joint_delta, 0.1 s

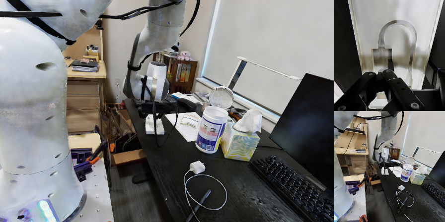R joints 15 38 20 -129 -37 176 -6, 398 390 18, 6 23 -97, -96 28 1, 49. Camera 93 -337 472, 44 79 -43, 89 -43 13

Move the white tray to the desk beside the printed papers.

R516501485493491528510460
